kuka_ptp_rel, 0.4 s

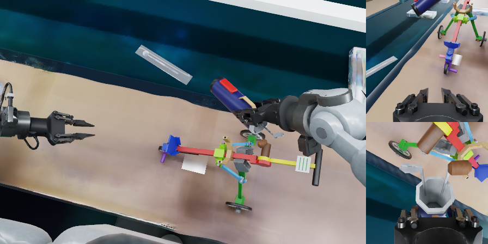R joints 72 30 -114 117 -63 37 -3, 449 -118 259, 28 47 -84, -64 74 20, 54. L joints 58 16 17 -110 -56 -20 36, 310 292 171, 29 -74 -61, -93 -37 1, 28. Camera 136 -28 1060, 28 7 -96, 24 -97 0

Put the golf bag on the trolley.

R: PTP_REL {A1 4.86, A2 8.83, A3 -2.65, A4 1.76, A5 -18.75, A6 -2.66, A7 18.83}
R: GRIP(43.5)
